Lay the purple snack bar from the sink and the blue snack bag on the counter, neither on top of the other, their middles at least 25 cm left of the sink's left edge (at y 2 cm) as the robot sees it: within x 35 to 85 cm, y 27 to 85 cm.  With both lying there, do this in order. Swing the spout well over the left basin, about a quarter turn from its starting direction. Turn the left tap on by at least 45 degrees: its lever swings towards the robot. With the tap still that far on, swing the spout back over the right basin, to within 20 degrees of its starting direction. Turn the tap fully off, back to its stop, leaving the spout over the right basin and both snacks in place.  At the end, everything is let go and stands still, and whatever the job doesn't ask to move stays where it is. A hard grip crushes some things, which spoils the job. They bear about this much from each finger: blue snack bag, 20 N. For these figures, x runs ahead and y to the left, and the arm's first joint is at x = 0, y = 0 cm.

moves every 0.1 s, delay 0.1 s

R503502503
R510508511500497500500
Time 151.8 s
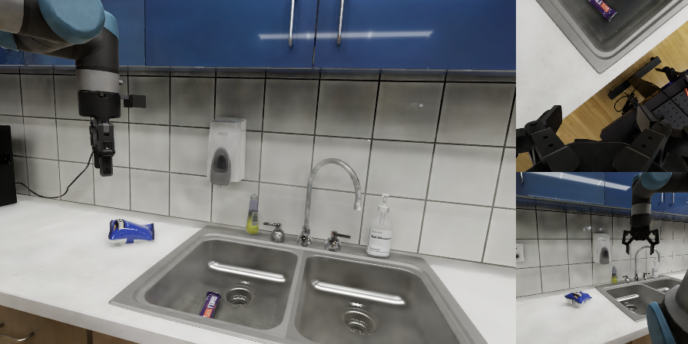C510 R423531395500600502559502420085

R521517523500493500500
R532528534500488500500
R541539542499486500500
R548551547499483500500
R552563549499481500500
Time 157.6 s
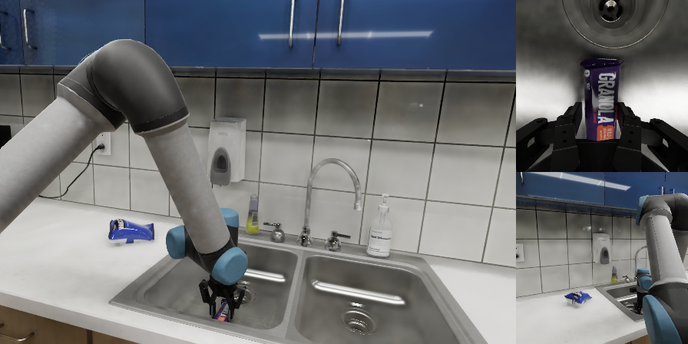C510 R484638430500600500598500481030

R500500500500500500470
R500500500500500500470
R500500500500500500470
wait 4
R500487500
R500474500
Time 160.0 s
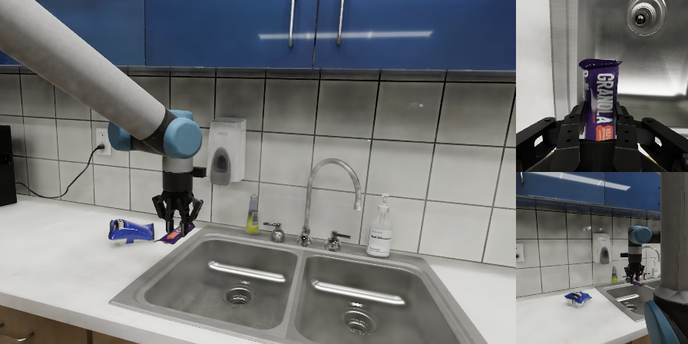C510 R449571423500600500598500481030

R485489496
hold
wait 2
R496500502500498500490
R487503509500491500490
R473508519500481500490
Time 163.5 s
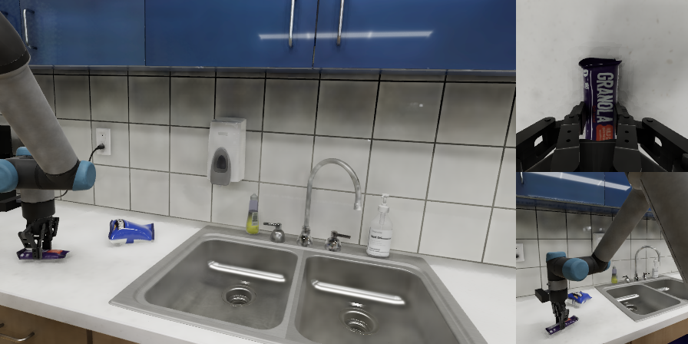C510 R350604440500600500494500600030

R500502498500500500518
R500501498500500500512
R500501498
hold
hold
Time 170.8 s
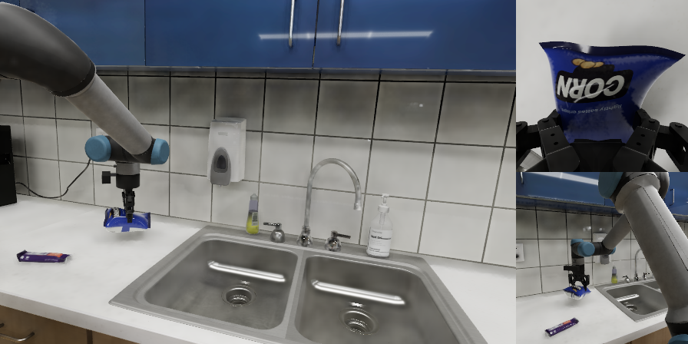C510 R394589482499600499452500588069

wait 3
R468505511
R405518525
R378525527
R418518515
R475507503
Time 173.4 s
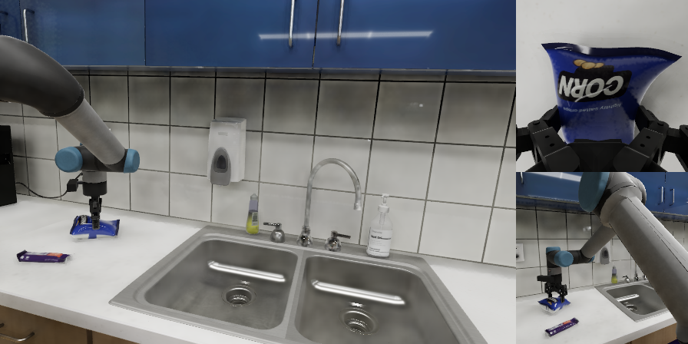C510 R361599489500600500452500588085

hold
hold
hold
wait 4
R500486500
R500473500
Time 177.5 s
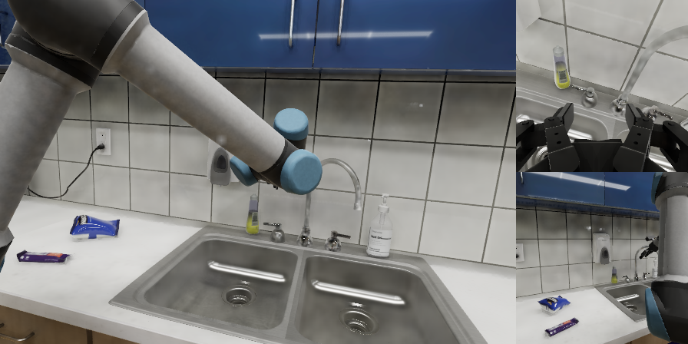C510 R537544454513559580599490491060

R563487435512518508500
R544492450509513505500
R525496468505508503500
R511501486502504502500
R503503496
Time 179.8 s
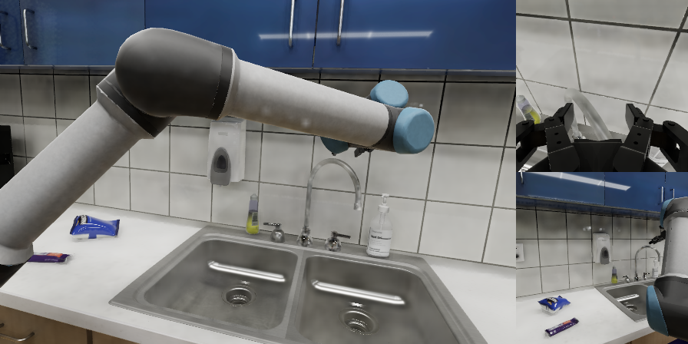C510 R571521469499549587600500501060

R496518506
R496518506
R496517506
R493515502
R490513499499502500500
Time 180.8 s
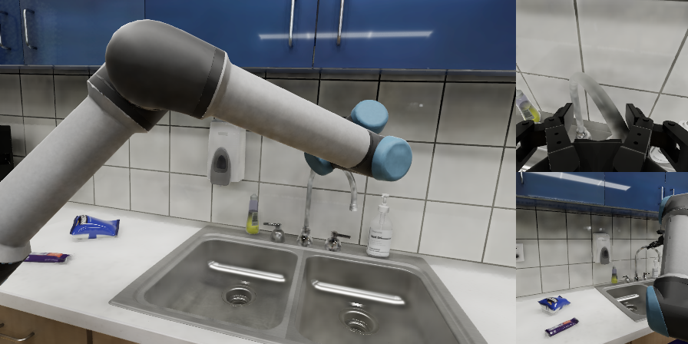C510 R564530468505549587600500494060

R484497495501508500500
R483497496500508500500
R483497497500508499500
R483497498500507499500
R483497498501508499500
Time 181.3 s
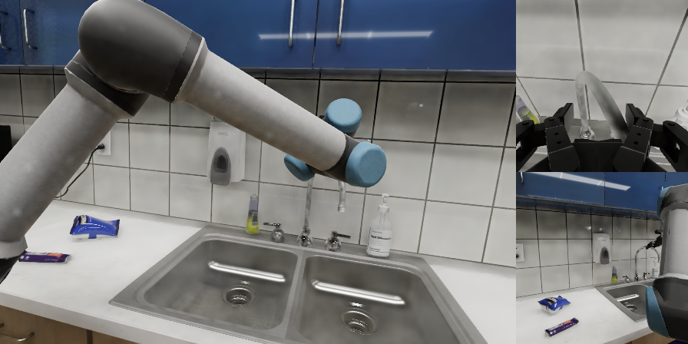C510 R557530466516549586598500481060

R483497499501508500500
R483497500501508500500
R483496501501507499500
R483496501501508499500
R483497502501508499500
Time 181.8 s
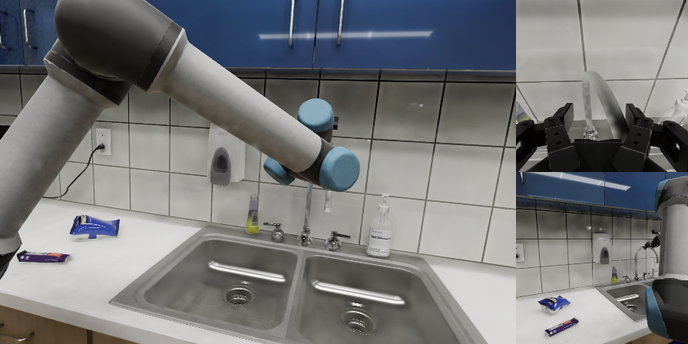C510 R550530466527548584595500469060

R483497503501508500500
R483497504500508499500
R483497504500508499500
R483497505500508499500
R483497506501508500500
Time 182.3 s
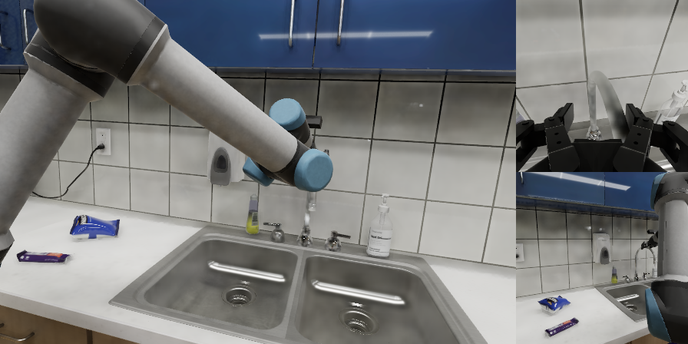C510 R543530467538547580590500457060

R484496507501508500500
R484497507501508499500
R485497508501507499500
R485497508501508499500
R485497509501508499500
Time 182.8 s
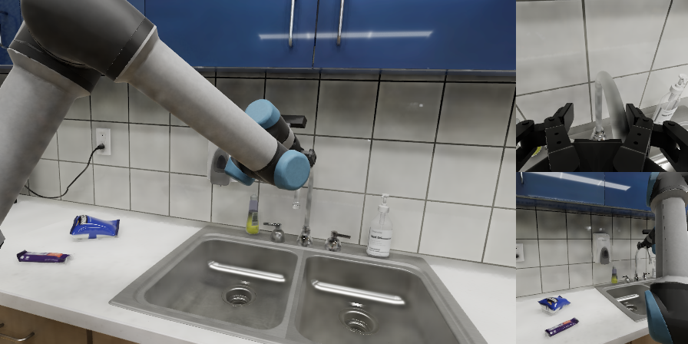C510 R537530470547546575584500446060

R485497509501508499500
R486497510501508499500
R487497510501508500500
R488497511500508499500
R489498512500508499500
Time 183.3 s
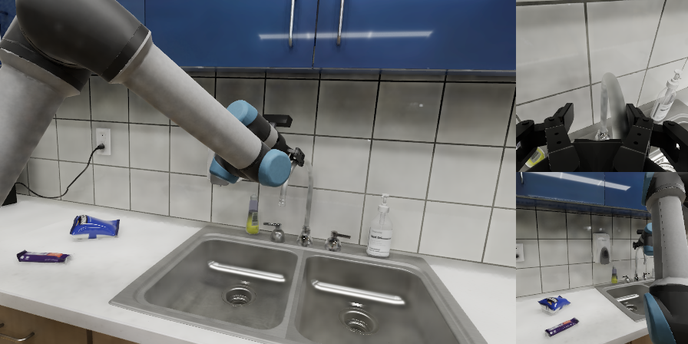C510 R531530474557545568577500436060

R489498513500508499500
R490498514501508500500
R491499515501508500500
R492499515501509499500
R494500510501506499500
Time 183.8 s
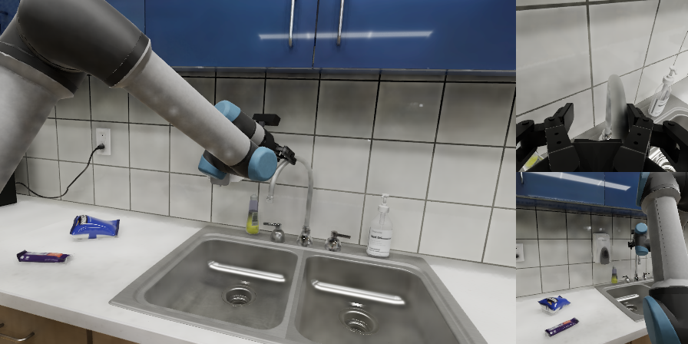C510 R527529480566544560567500426060

R492480502502506498500
R489461496503507497500
R482457505503510495485
R478466517503509495485
R475473528503507496487
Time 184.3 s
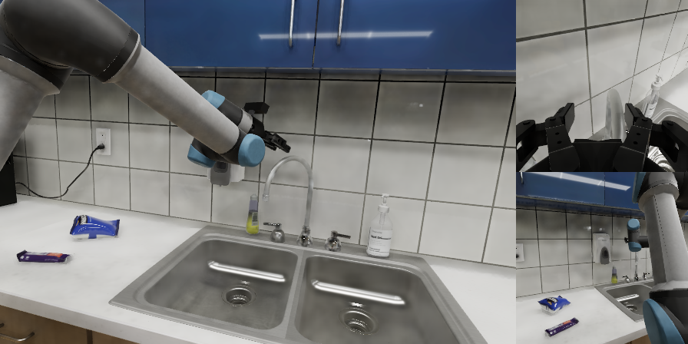C510 R521517482575539553558500418045

R475474529502506497500
R484483519501504498500
R493493508
hold
hold
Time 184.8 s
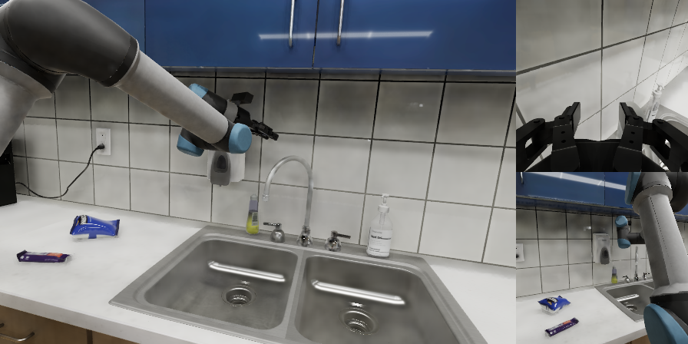C510 R514511489579536549553500415045

hold
R501508503501500502500
R502531509502501508500
R504562516504502515500
R505591520505504522500
R504610519506506526500
R500620515506509529500
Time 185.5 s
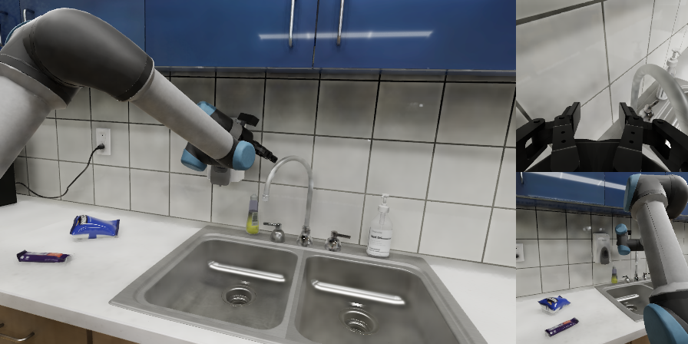C510 R515540496570552549547517414045

R496619510506511529500
R493608505504511526500
R492587501503510521500
R494556499501507513500
R498525499501504506500
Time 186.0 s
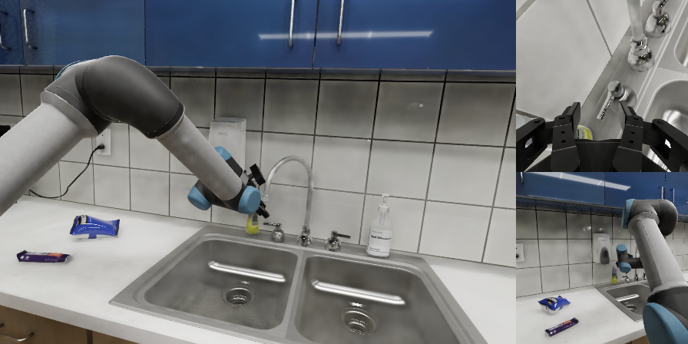C510 R512584498554572543523536410045

R501507500
hold
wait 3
R503505502
R506509504
R509512506
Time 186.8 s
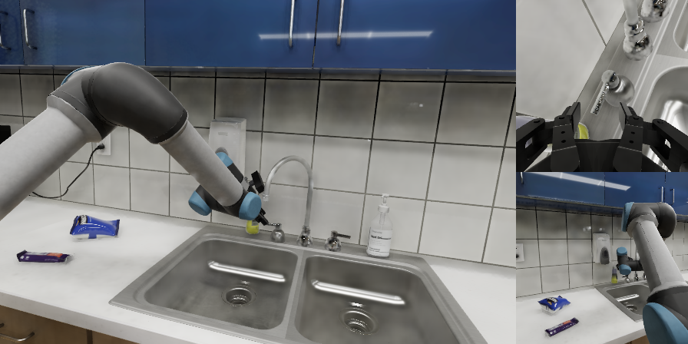C510 R513588499554573542522536409045

R510512506
R510512507
R507510505
R506510505
R505511503
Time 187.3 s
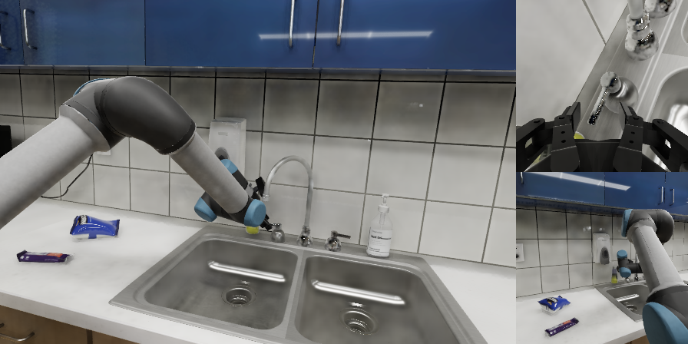C510 R516593501554573542522536409045

R504508498498498497500
R501503491496496493500
R499500486494495491500
R499498486494496490500
R500496485491495488500
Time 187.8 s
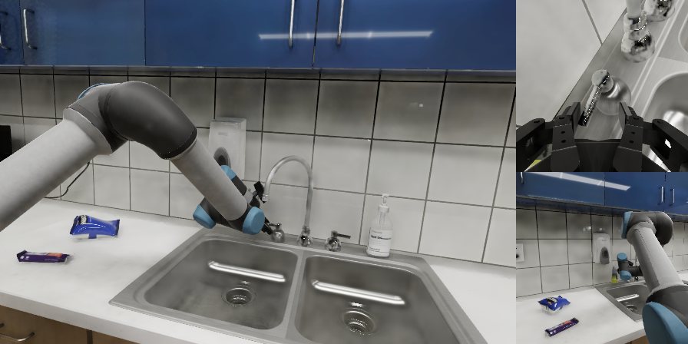C510 R517596498558571540529528409045

R501495484489494485500
R502496487489493486500
R503497491491493490500
R503499493491493493500
R503500492491493493500
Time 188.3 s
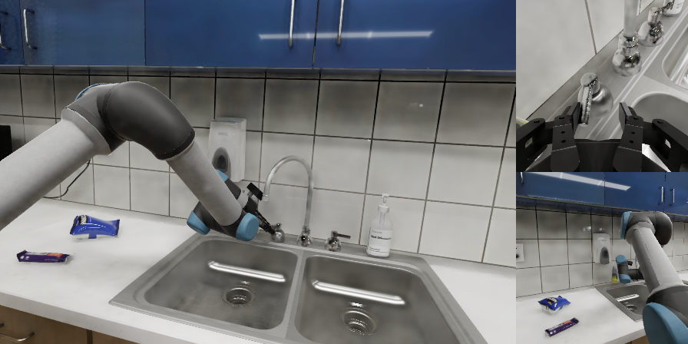C510 R519595493567565537542508410045

R504499492490493492500
R505500493490492493500
R506501493489491493500
R507501493489491493500
R507501494489492494500
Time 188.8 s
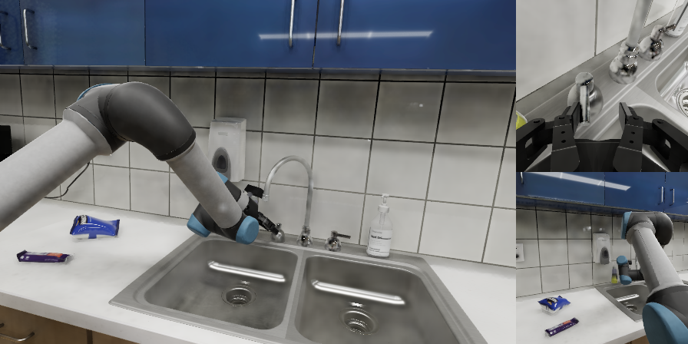C510 R521594490569562536553489416045

R507501494490493495500
R507501494491493495500
R508500494491493494500
R491482500494495496500
R475463505497498498500
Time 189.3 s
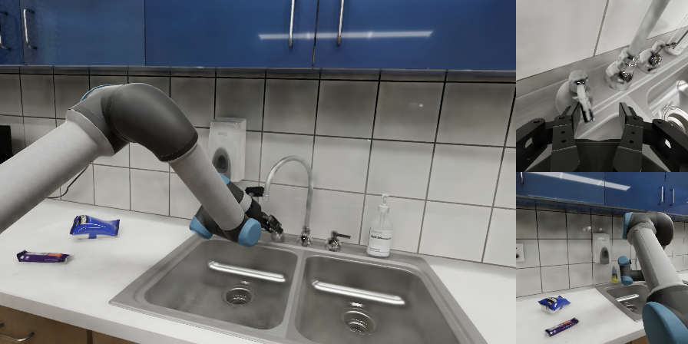C510 R523594488571562535560473425045

R477466505
R490483502
R500498499
R499498500
R499498500
R499498500
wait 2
R495480506504502501500
R491461512507504502500
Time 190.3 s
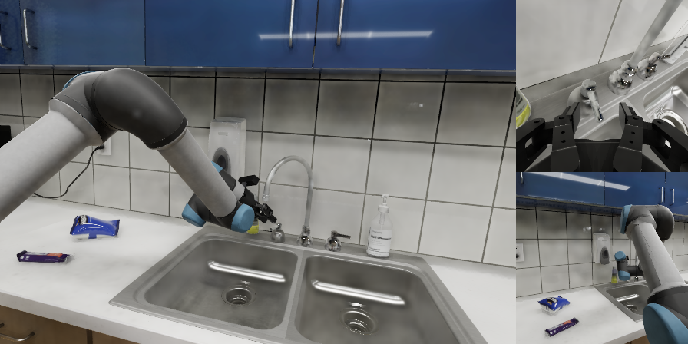C510 R517584490571562535560474425045

R490447513510505503500
R493447510510505503500
R498447504511505503500
R501446502511505503500
R503446499511505503500
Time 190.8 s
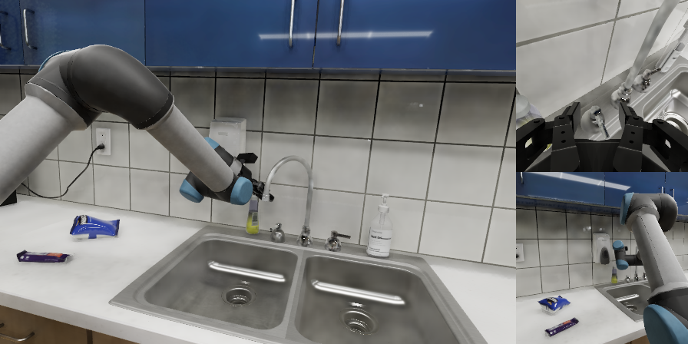C510 R514561493571559539555489417045

R504446499510505503500
R505447496508504502500
R507446494505502501500
R514446485
R520446479
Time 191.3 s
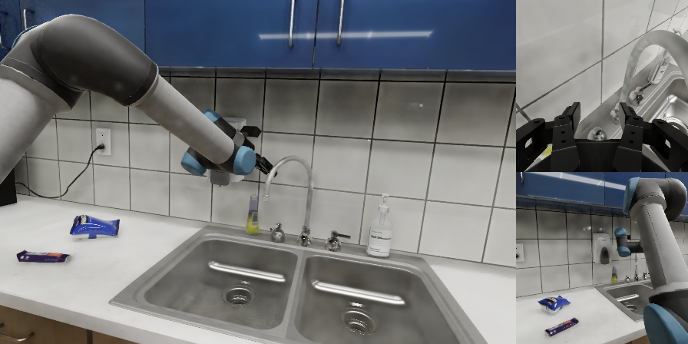C510 R516538491571557541551499414045

R519465479
R514483484501498500500
R511498487
R508498490500498500500
R507499490500496500500
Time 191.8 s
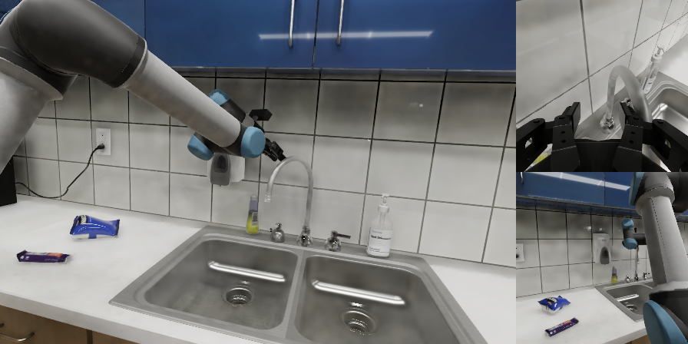C510 R523529483570557543552500415045

R507499488500493500500
R509500485500491500500
R510500486500491500500
R511500487500491500500
R511499487500491500500
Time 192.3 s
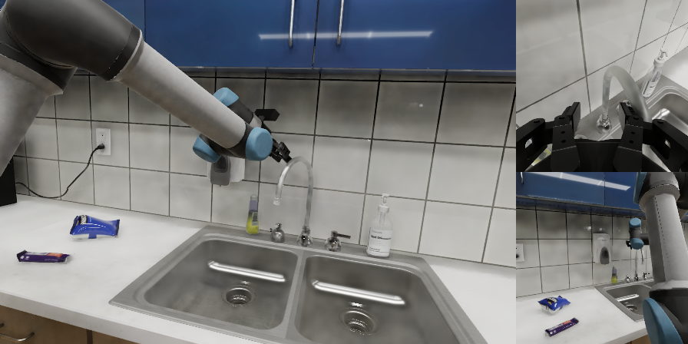C510 R527529478564557551563500422045

R511499488500491500500
R512499488500491500500
R512500489500491500500
R513500489500491500500
R513500490500491500500
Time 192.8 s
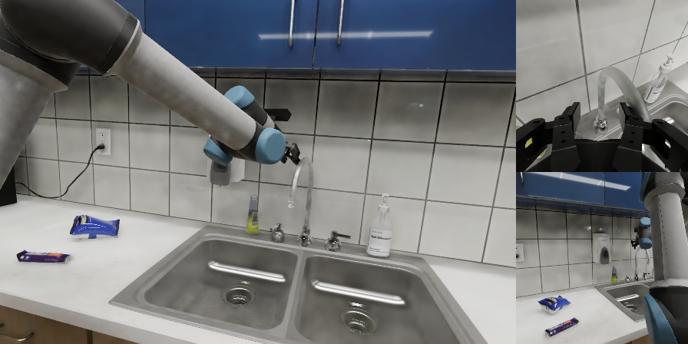C510 R531529473556557560573500432045

R514500490500491500500
R514500491500491500500
R515500491500490500500
R515500492500490500500
R516501493500491500500
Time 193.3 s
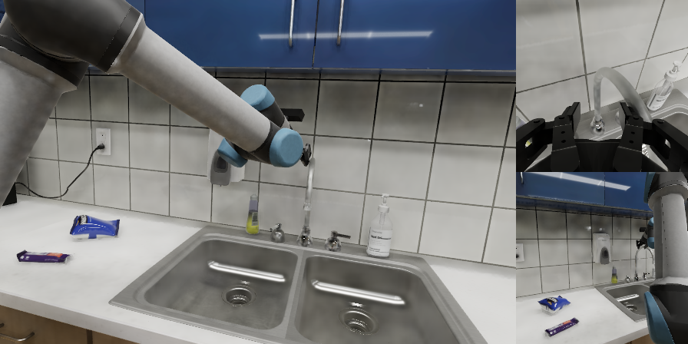C510 R537529469546557568583500444045

R516501495500491500500
R517502495500491500500
R518502496500491501500
R518502497500491501500
R518502497500491500500
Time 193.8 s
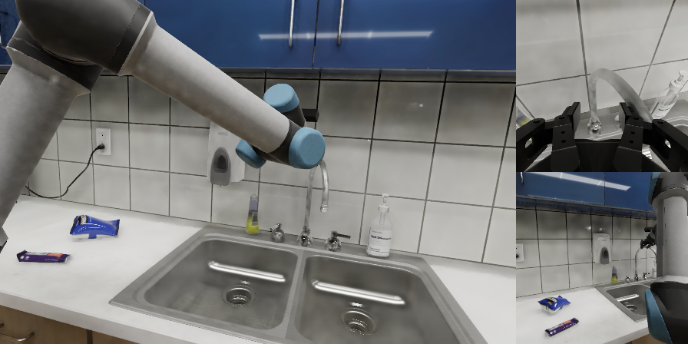C510 R544528467536557574590500456045

R518503498500491500500
R518503499500491500500
R518502500500491501500
R518503501500490500500
R518503501500490500500
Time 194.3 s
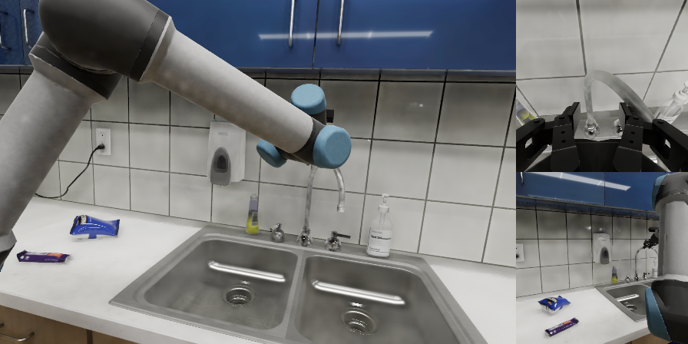C510 R551528467525557578595500470045

R517503502500491500500
R512502501500495501500
R511503502500495501500
R511503502500495500500
R512503503500494500500
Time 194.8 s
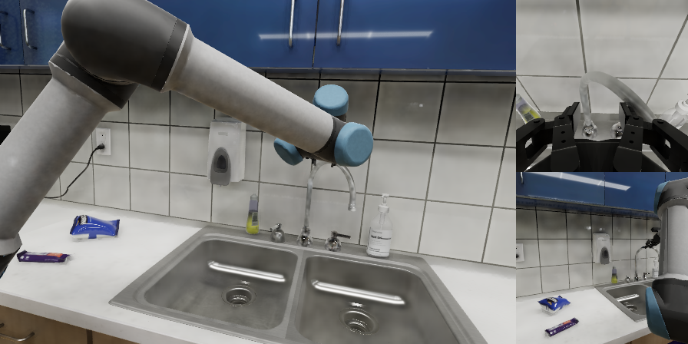C510 R557528468516557581598500481045

R496494492
R480484482
R481486484
R493493493
hold
